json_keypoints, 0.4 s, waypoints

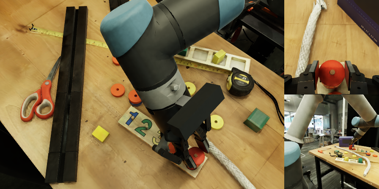R 633 134 75, -4 61 -79, 100 6 0, 33. Camera 780 149 538, -30 -35 -89, -75 67 -1
{"arm": {"points": [637.6, 61.0, 170.2, 606.5, 132.1, 75.0, 659.3, 135.5, 75.0]}}

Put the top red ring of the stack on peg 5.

{"arm": {"points": [638.0, 60.4, 165.8, 612.9, 132.6, 71.1, 652.9, 135.0, 70.9]}}
